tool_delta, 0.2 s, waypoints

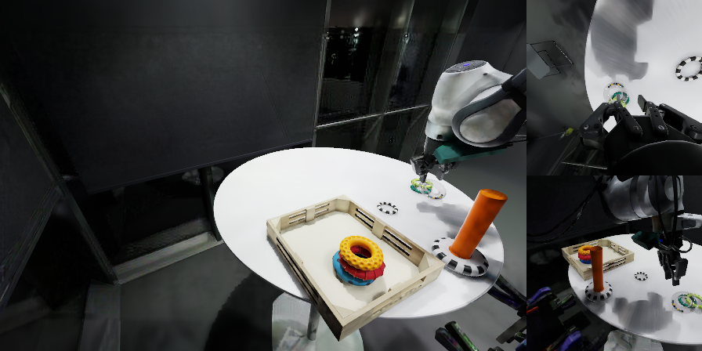R 536 354 600, 23 96 18, -97 21 9, 45. Camera 445, -2 48 88, 100 4 0

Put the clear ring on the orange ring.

R483500510501498498501
